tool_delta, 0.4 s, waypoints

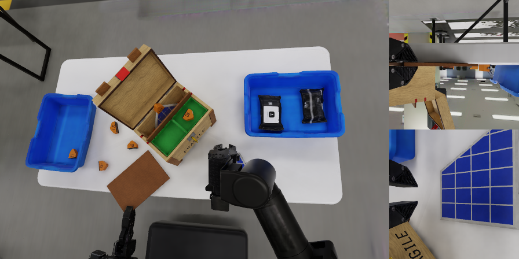R -26 771 124, 3 91 41, -100 0 7, 22. L -398 852 -89, 9 0 100, 0 -100 0, 5. Camera 855, -17 96 24, 99 17 0

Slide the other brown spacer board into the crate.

R500501500500500500501 L503543499496496509495
